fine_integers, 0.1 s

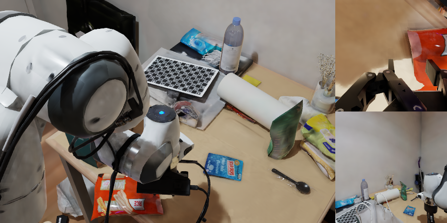R 404 25 64, 1 0 -100, -59 81 -1, 51. Camera -8 -330 971, 54 44 -72, 64 -77 0
40448,2544,6368,-9705,29768,-77,5055

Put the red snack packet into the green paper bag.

40609,2085,6516,-18261,25524,-33,5135
